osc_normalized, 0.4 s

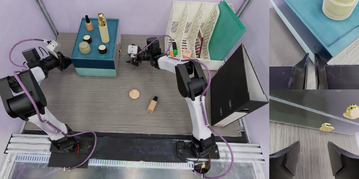R 511 61 71, 23 92 -31, 87 -5 49, 58. L 429 371 125, 77 -59 -26, -60 -80 5, 8. Camera -128 7 834, 48 1 -88, 4 -100 1

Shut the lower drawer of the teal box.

[-0.001, -0.003, 0.006, -0.002, -0.006, -0.004, -0.38, -0.136, 0.018, 0.103, 0.002, -0.010, -0.003, 0.80]
